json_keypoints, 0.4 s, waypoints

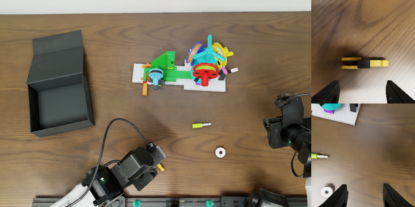R 233 -270 214, 57 11 -81, 19 -98 0, 36. L 132 75 76, 32 -41 -86, -77 -64 2, 46. Camera 42 40 915, 33 2 -94, 0 -100 -2
{"right": {"points": [164.3, -283.6, 312.0, 227.4, -242.8, 214.5, 238.2, -297.5, 214.5]}, "left": {"points": [94.2, 123.5, 179.1, 106.6, 53.7, 76.8, 157.8, 95.7, 75.7]}}

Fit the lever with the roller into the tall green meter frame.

{"right": {"points": [164.2, -283.4, 312.0, 227.4, -242.4, 214.5, 238.3, -297.3, 214.4]}, "left": {"points": [106.2, 106.1, 141.0, 120.1, 37.9, 37.8, 171.2, 80.2, 38.0]}}
